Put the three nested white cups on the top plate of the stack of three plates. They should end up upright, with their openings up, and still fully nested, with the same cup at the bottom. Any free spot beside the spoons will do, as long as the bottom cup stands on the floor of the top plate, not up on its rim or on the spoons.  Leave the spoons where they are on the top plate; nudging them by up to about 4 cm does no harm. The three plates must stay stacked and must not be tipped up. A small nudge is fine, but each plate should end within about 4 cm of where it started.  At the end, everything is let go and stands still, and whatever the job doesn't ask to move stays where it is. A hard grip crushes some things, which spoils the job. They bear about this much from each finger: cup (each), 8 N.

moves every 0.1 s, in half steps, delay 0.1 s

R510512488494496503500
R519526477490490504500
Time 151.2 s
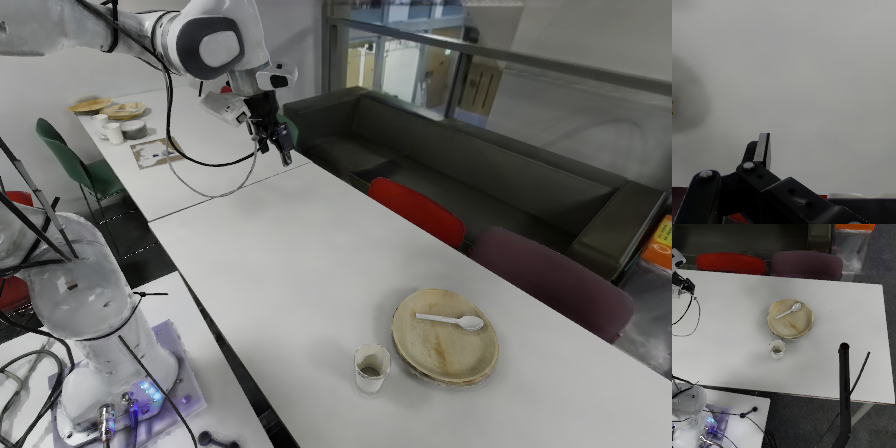C539 R468593428515598509432504573087e379519331

R537542460483484508500
R548554446477480511500
R553556442474478511500
R554558441474476511500
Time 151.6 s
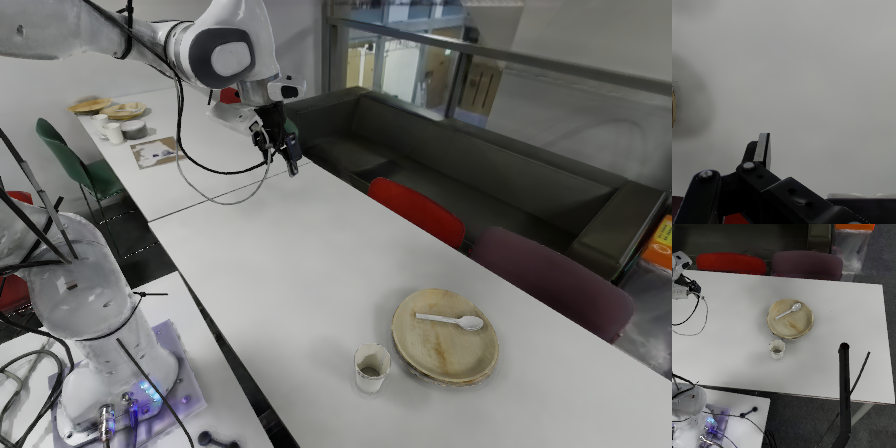C539 R471598424513599504428506569087e382518333

R556558442473476512500
R556556439473476512500
R544538456478482509500
R545536458478482509500
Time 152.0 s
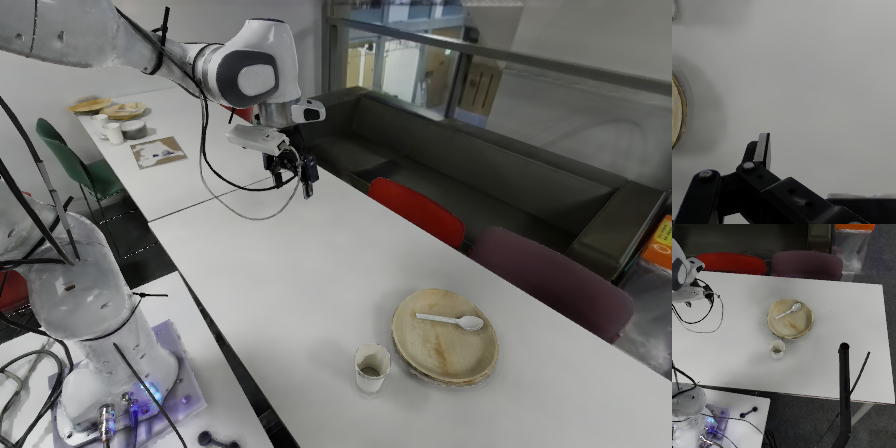C539 R479609414507599492420511559087e389516338

R549536456477478511500
R555544448473476512500
R547532459478482509500
R549536459478482509500
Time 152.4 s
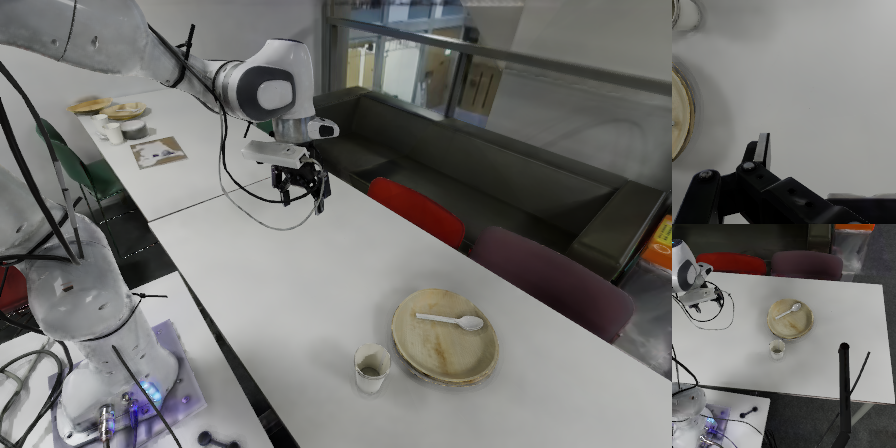C539 R484616408505599484414513550087e394515342

R554538455477480511500
R560544447474478511500
R548534458478484509500
R551536458477482511500
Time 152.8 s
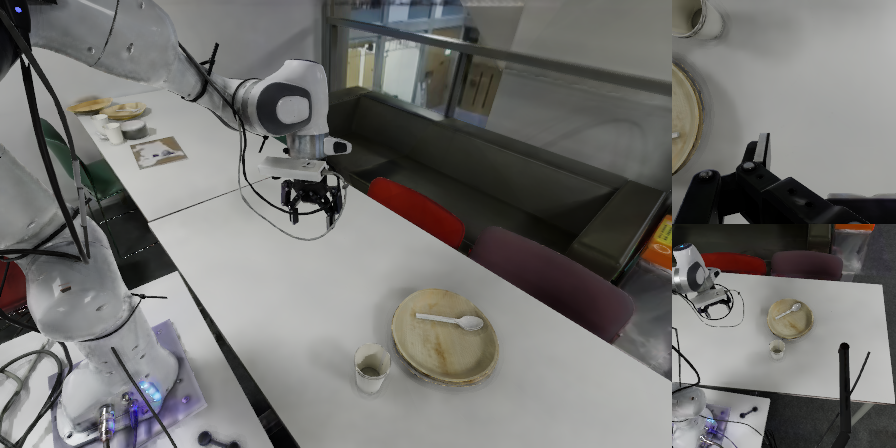C539 R490624400503596473409514539087e402515348

R554540455477480511500
R560546447474478513500
R549534459480484511500
R551536458480482511500
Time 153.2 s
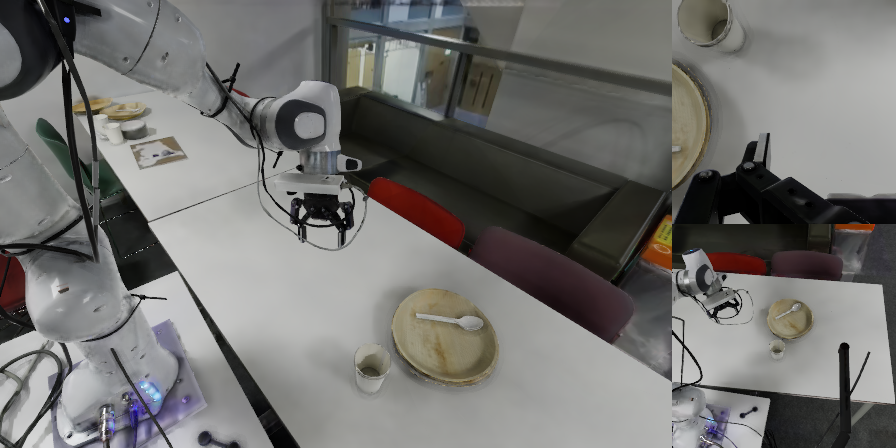C539 R496631393502593463405513529087e409516352

R554540455477480511500
R560546447474478511500
R549536459480484508500
R552540459480482508500
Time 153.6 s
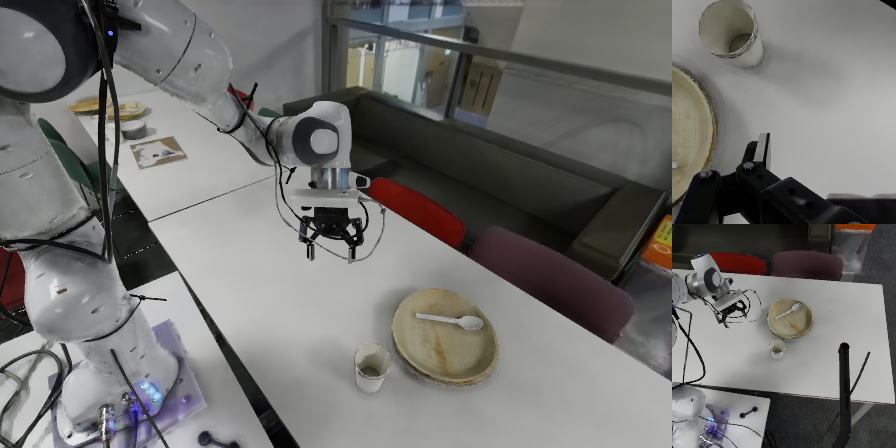C539 R501638386501589454402511519087e417518357

R555542456478480509500
R562550450477476511500
R552540462483482508500
R554544461481482509500
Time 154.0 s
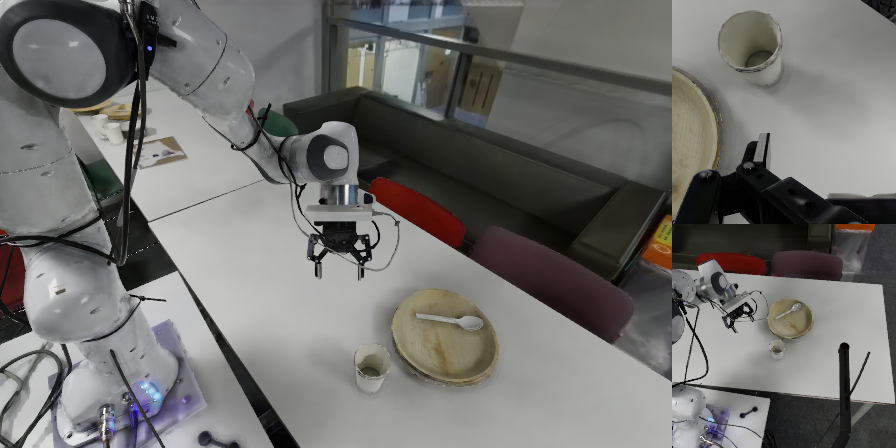C539 R506645379502583445401508508087e424520361

R558548457480480508500
R562554452478478509500
R553544463484482507500
R549544468487484507500
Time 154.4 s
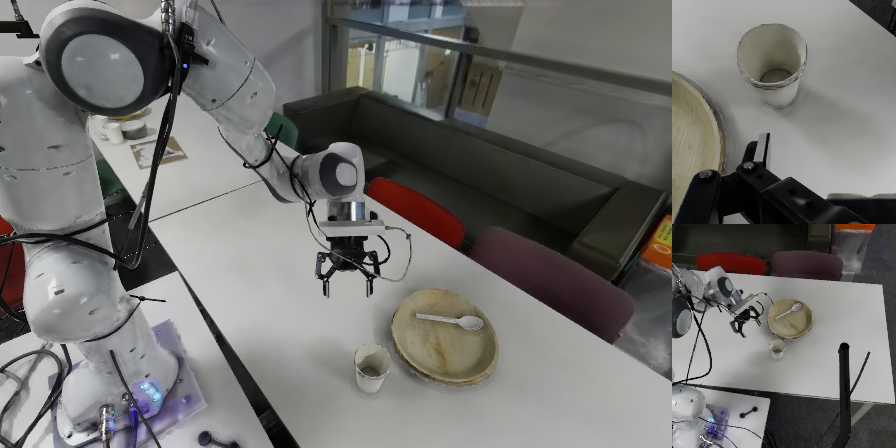C539 R511652372504577436400504499087e431524365

R546538470489486505500
R543534470490488504500
R542530474491488503500
R537526479494490503500
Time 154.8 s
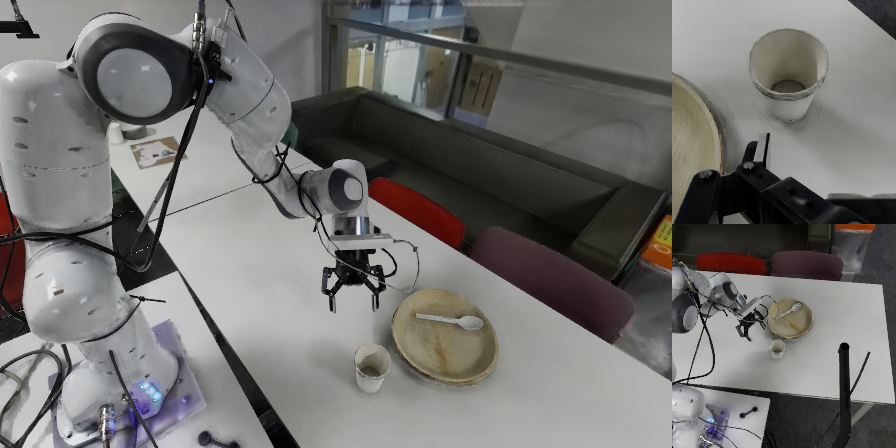C539 R515658367506572431400500492087e437527368

R533520485496492501500
R530516488499494501500
R529514490
R527514488
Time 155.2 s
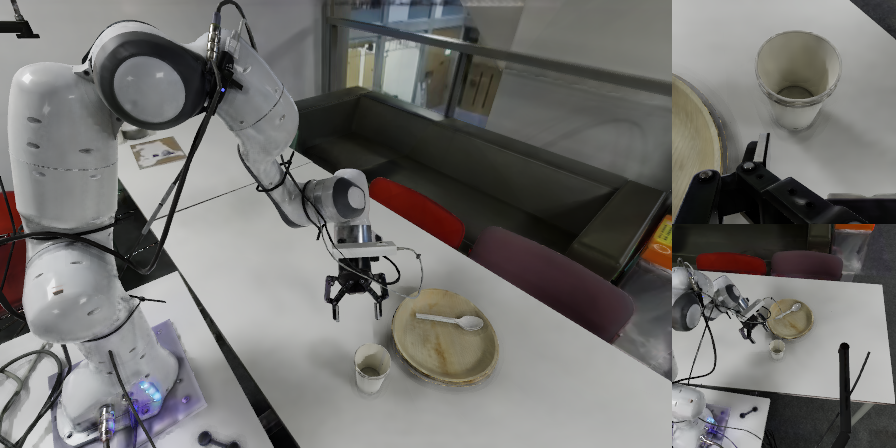C539 R517661364506570429401499490087e439529369

R526514487
R526514487
R524512491
R523508495
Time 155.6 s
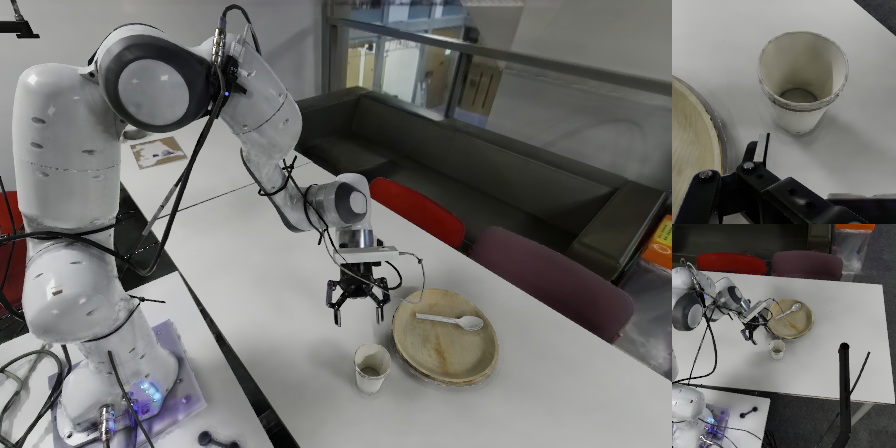C539 R517663362506570429401498490087e441530369

R521504496
R521502499
R521502499
R518502499
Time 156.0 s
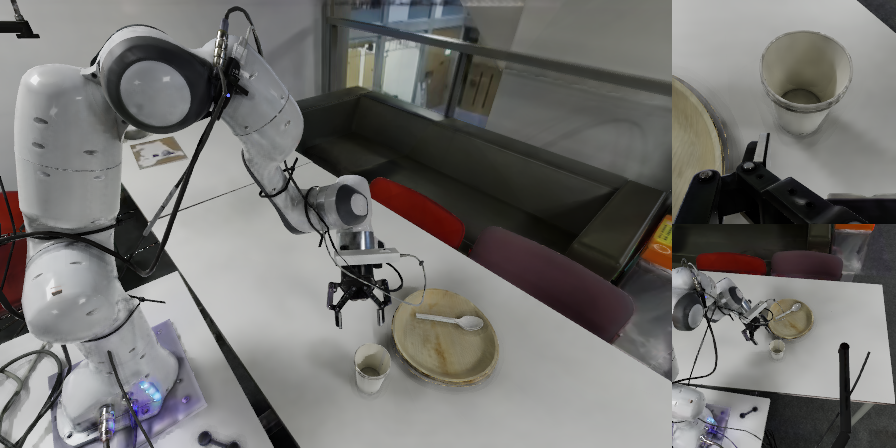C539 R518663362507570429401499489087e441530369

R513502499
R506502500
hold
hold
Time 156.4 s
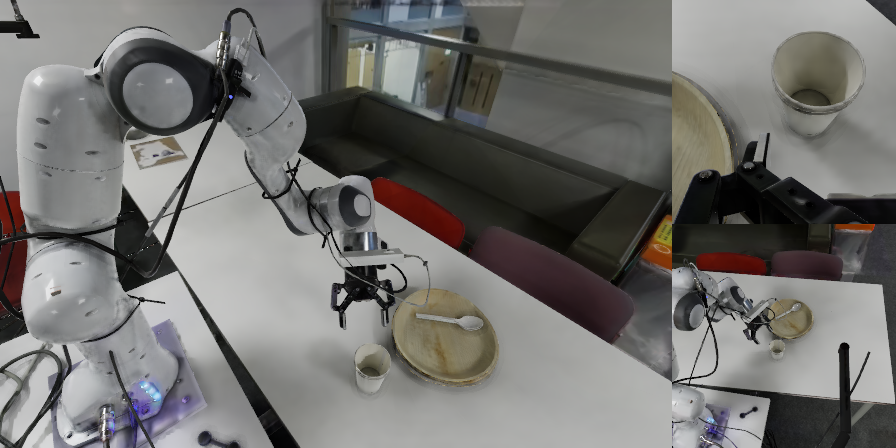C539 R520664362507571430401499488087e442531369

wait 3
R503508492
R506516483
R511534465
R514548448
R512558440
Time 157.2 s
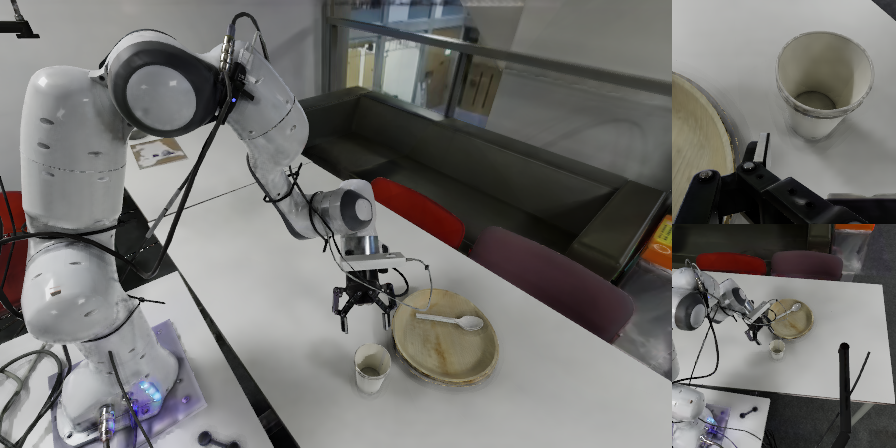C539 R522666359508571430401499487087e444532369

R508562438
R503556448
R500548459
R498534472
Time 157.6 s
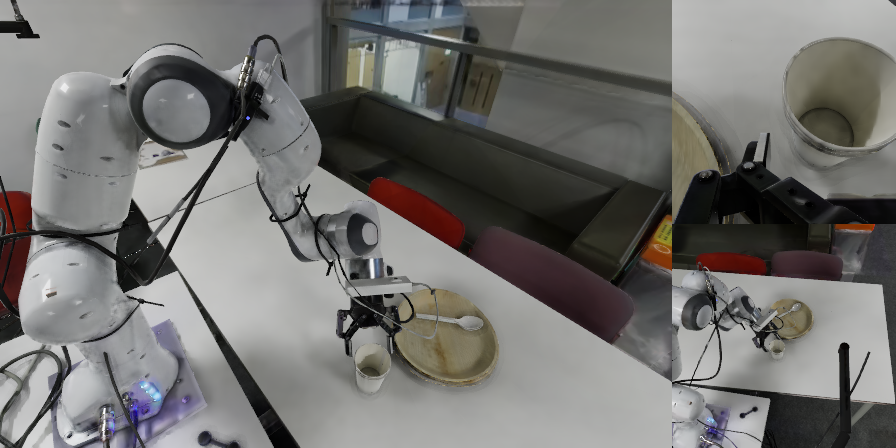C539 R524674350507571430401497487087e449536369

R498524480
R499514487
R497510491
R497506494502504496485
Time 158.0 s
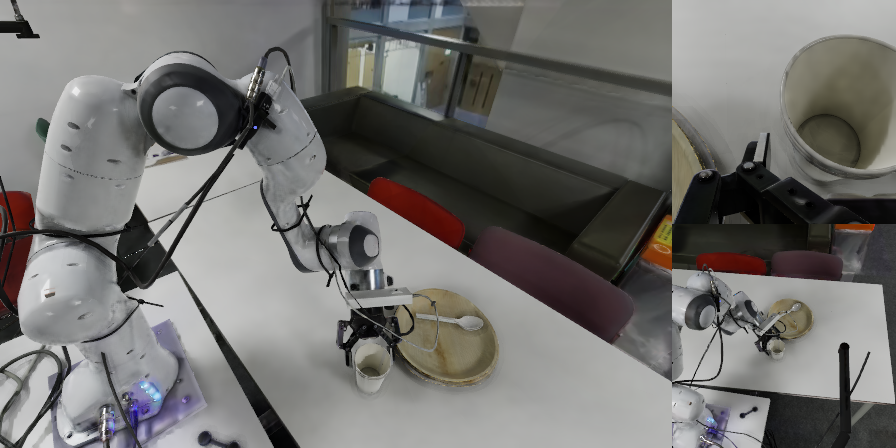C539 R524678347507571430401497487087e451538369

R497504494502504496485
R497502494502504496488
R497502494
R496496493
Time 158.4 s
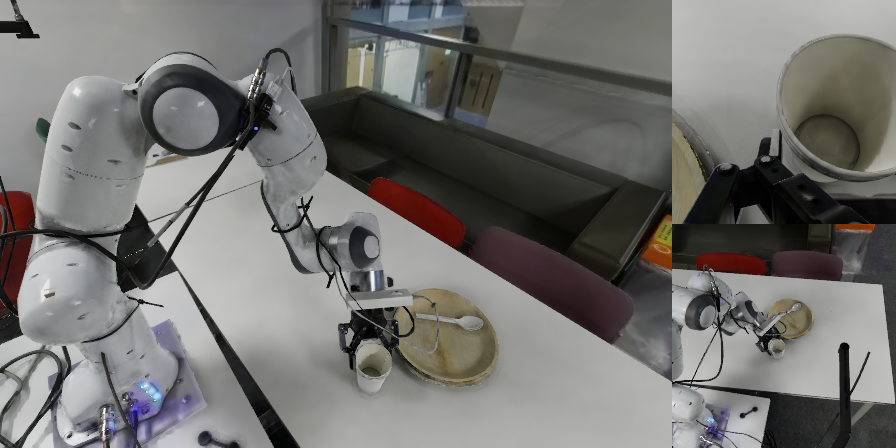C539 R524678347507571430401497487072e451538369

R497492491
R497484491
R497476491
R497460494
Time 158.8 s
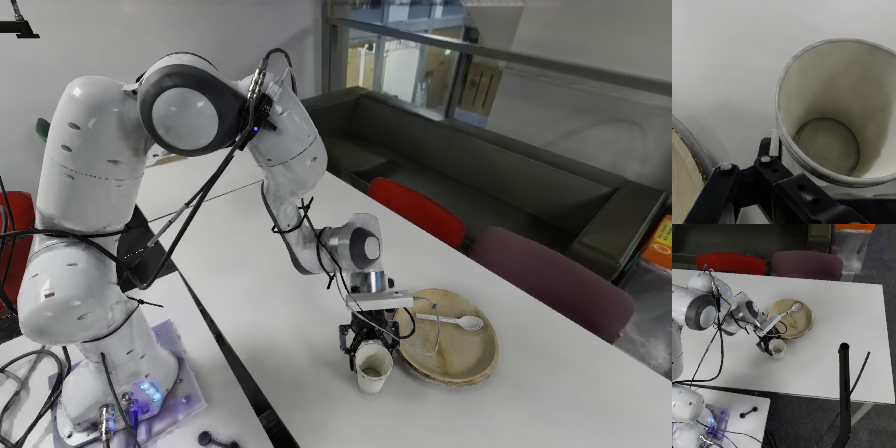C539 R524678346507571430401498488072e451538368

R496446496
R492426497
R486412494
R479408492
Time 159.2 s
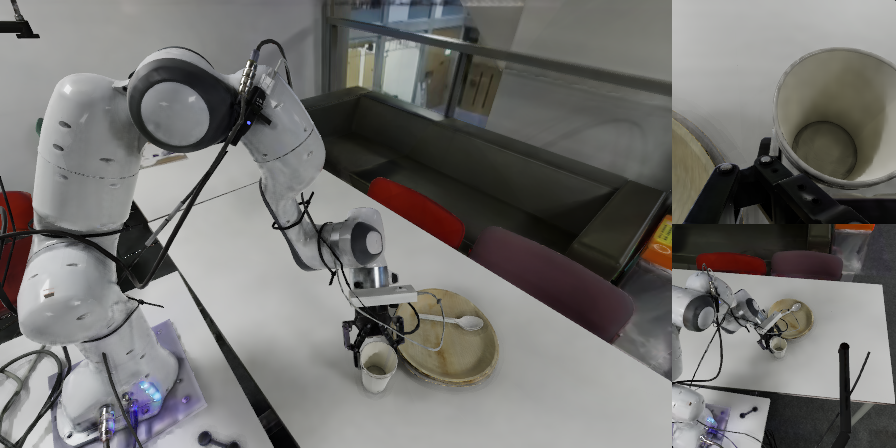C539 R527673346509571430401500488072e449535367

R473410492
R469434493
R465458495500504506500
R463476496500504506500
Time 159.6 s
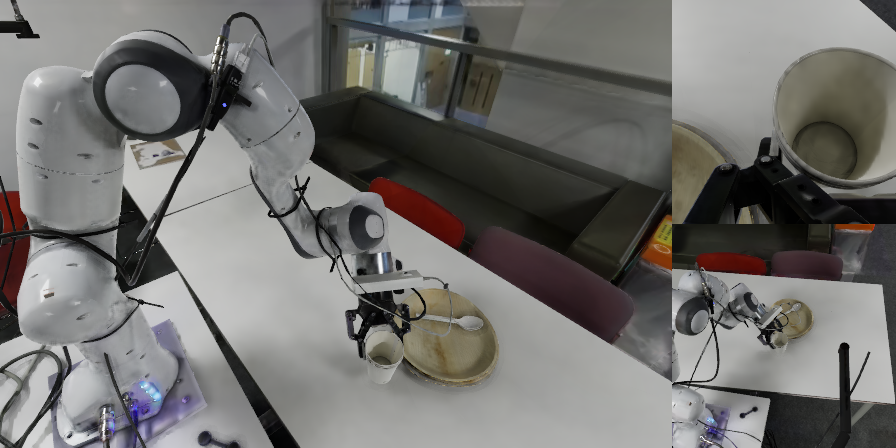C539 R528663346511571430401502486072e444531364

R465486495500504506500
R468488498500504506500
R470486498500504506500
R475484499498504504500
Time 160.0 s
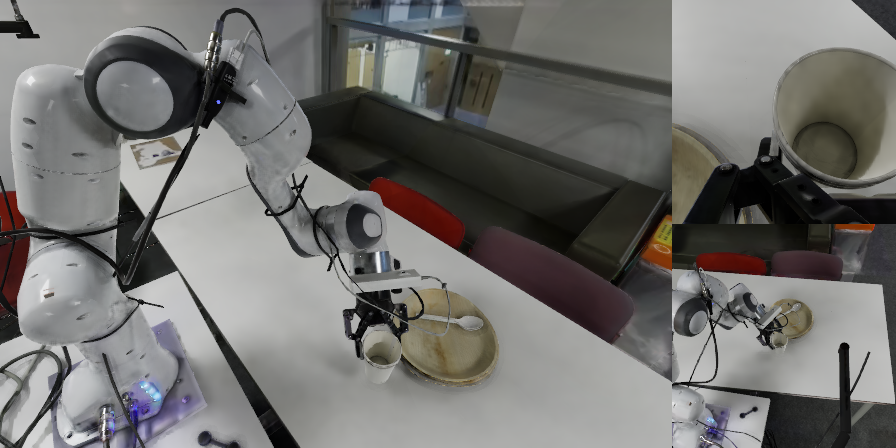C539 R527663345510571430401501486072e443530364

R484486501
R490492501
R496498501
hold
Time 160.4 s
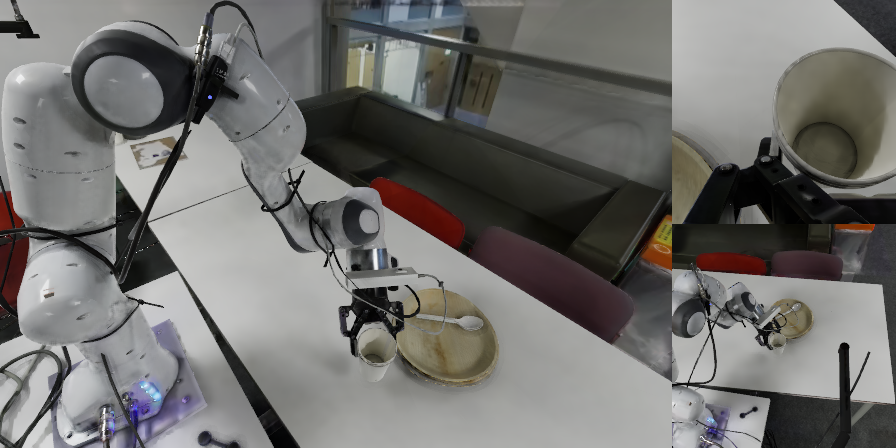C539 R524661345508571430401499488072e441528363

hold
R503504500
R504502502
R504502502
R504502502
R504502502
R504502502
R504502502
R503502500
R503502500
R503502500
R503502500
R503502500
R503502500
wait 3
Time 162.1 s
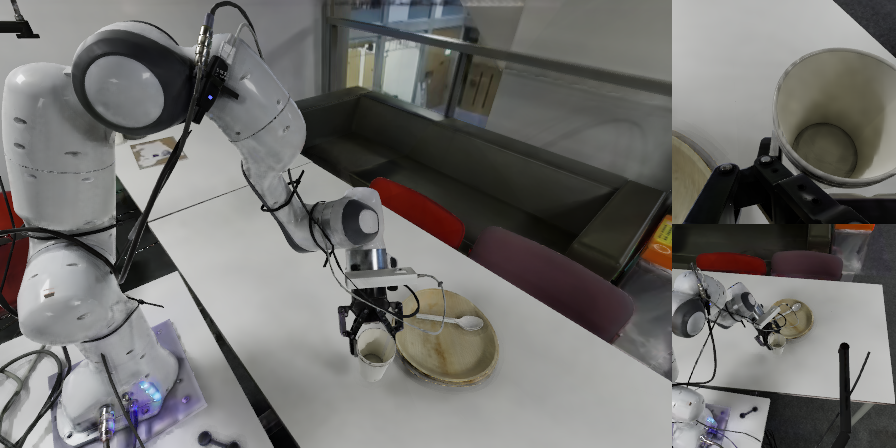C539 R524661345508571430401499488072e441528363

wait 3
R503486500
R506472503
R526454514500498500500
R543440523
R563444532503494500500
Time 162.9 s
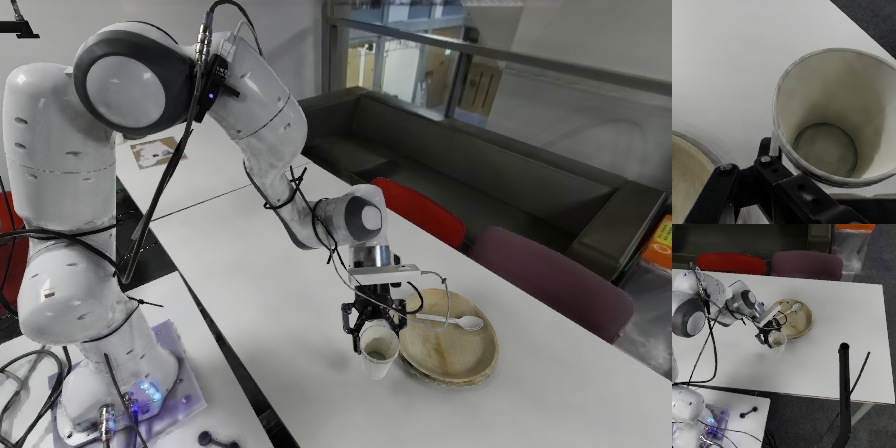C539 R526658346508570429401500489072e441528363

R575454539503494500500
R578468539501494501500
R584484539500494503500
R589498540498494504500
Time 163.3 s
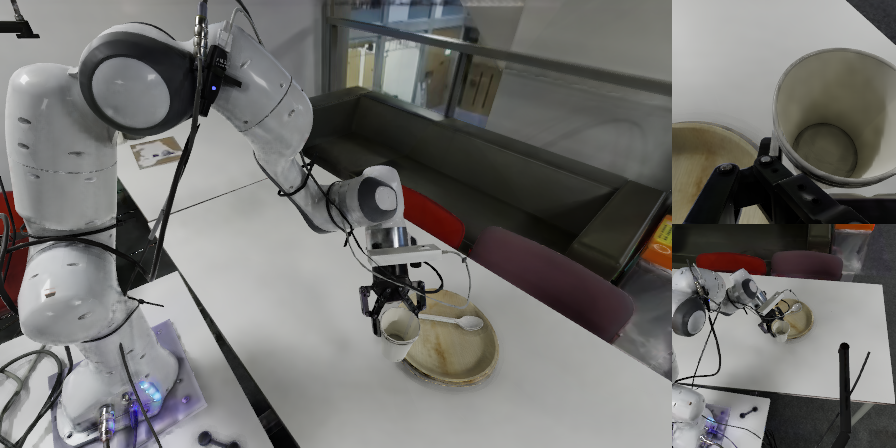C539 R535651351510571430401501487072e441529364

R592506540498494504500
R595510540498496504500
R596512541500496503500
R596510541500496503500
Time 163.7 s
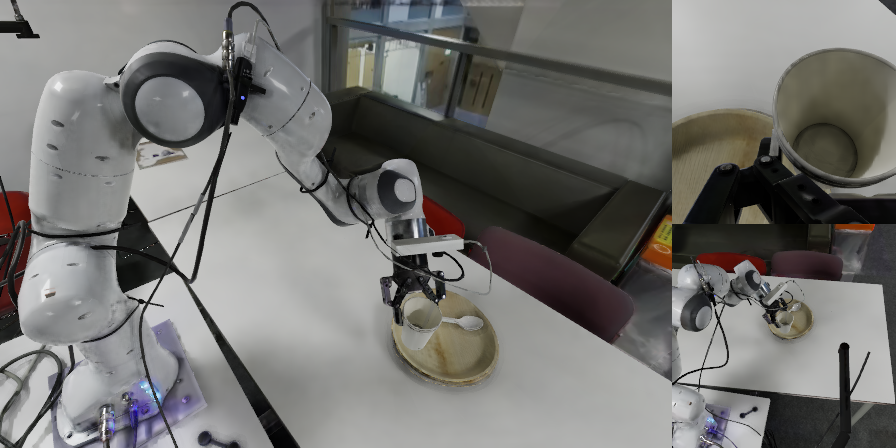C539 R549650358512571431401500484072e448535368

R596522538500494503500
R595532537
R592540534
R576560525499496501500
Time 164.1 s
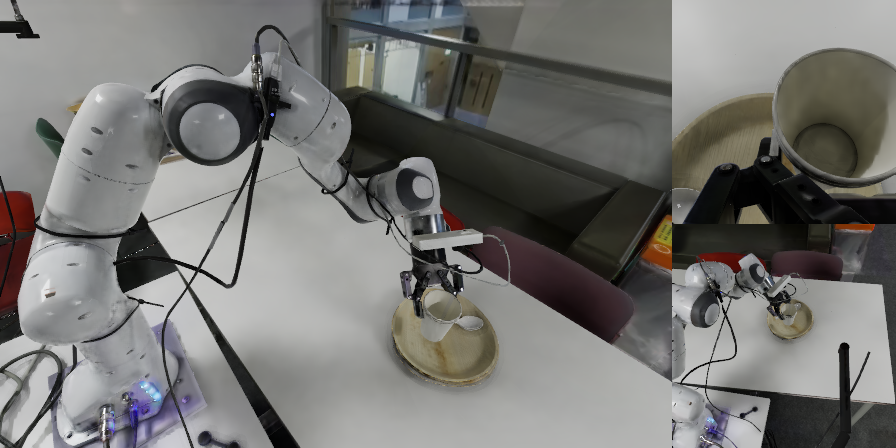C539 R561652364513571431402500482072e456544372

R559572516
R544574508
R535556505
R530544502
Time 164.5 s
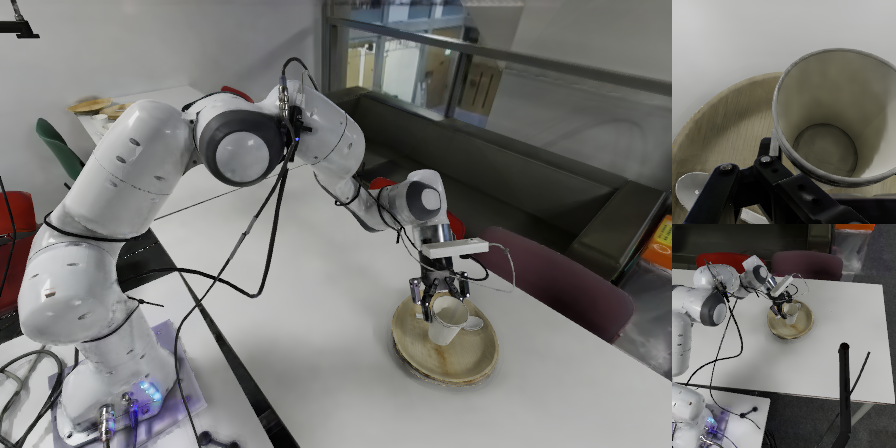C539 R567662367513570430402499480072e462554375

R524536502
R520532498
R517528498
R517526498
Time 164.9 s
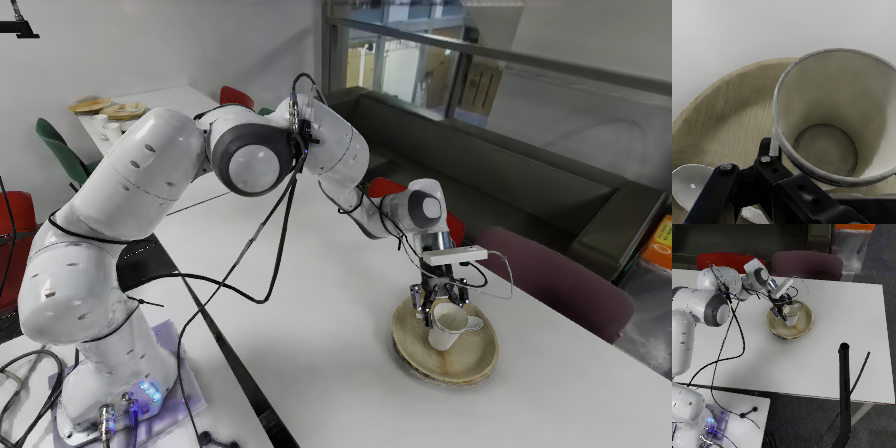C539 R568668368513569429402497480072e465558377

R517522498506498497500
R518522499506498497500
R518522499507498496500
R518524499507498496500
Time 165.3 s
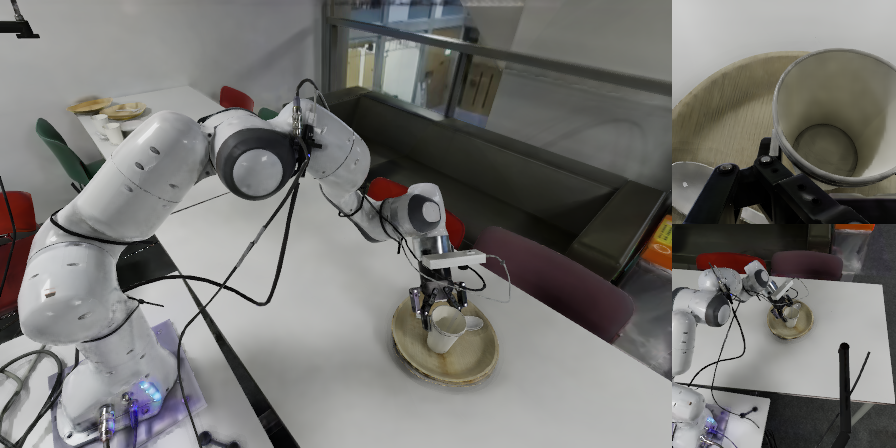C539 R568670367512569429402497480072e466560377

R518522499507498496500
R518518499506500495500
R520512498506500495500
R520510498506500495500
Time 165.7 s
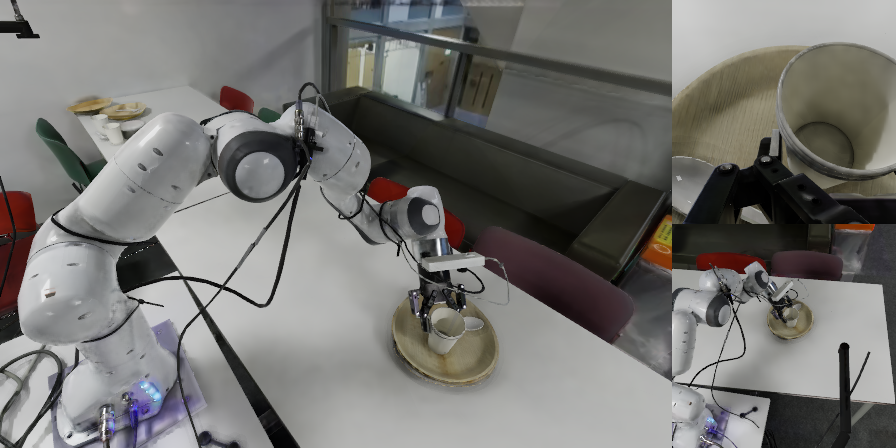C539 R568672367512569429402497480072e466561377

R518508499507498496500
R517506498507498496500
R514506498506498497500
R509504497
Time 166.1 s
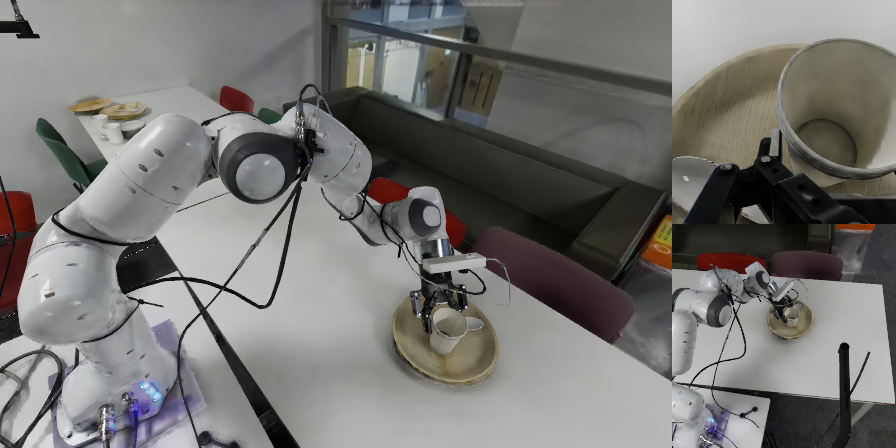C539 R569673367513570430402498480072e466562377

R506502500
hold
hold
hold
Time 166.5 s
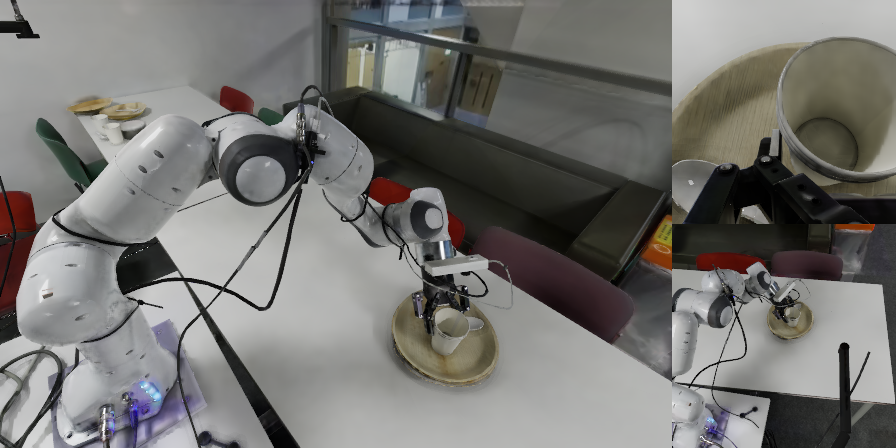C539 R570673367513571431402499480072e467562376

hold
hold
hold
R501498499497500500515
R500498500499500499515
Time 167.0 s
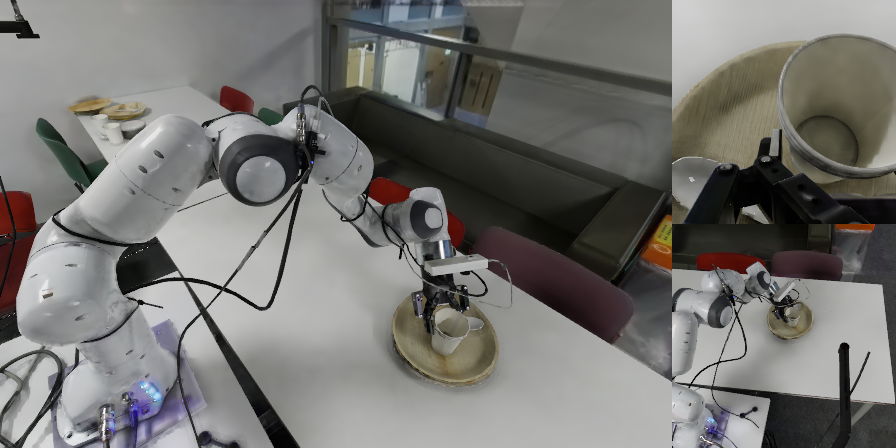C539 R570673368514571431402499479073e467562376

R498488510499500499512
R495478518
R490460536
R484442550
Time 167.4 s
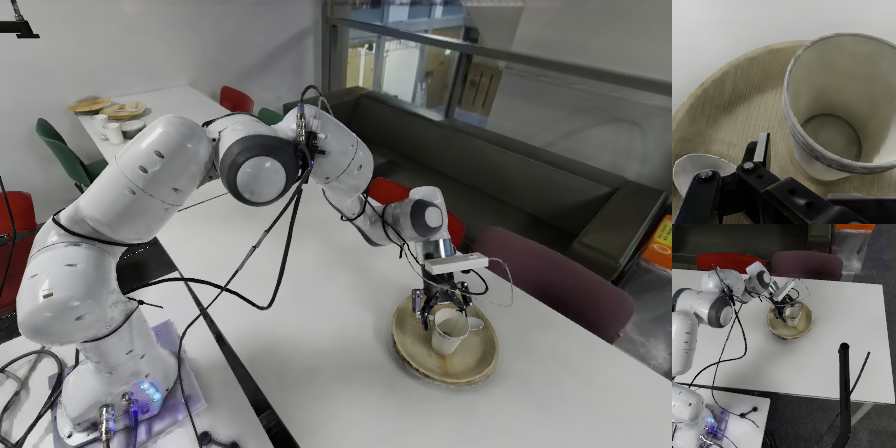C539 R571673369515571432402500479087e467562376

R474412563
R467388570
R465372563498504504500
R464368553500504506500
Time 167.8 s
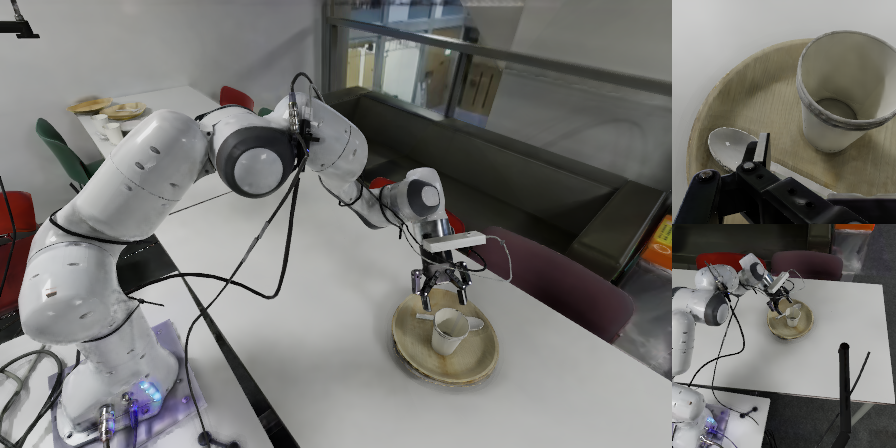C539 R571662378517570431403502477087e464559378

R466390534501506507500
R467414520501506507500
R470450506500504508500
R472476502500504508500
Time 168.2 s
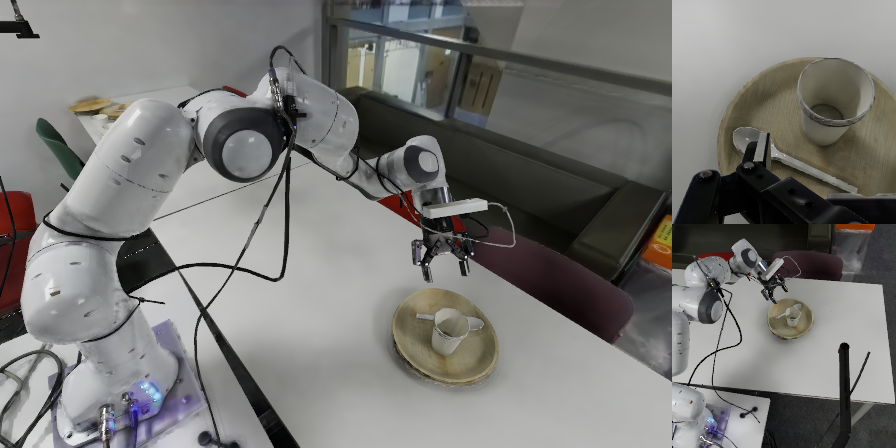C539 R570646384518570431403503478087e460553379

R472490499501504510500
R473494501501504510500
R473494501501504507500
R474494502501504507500
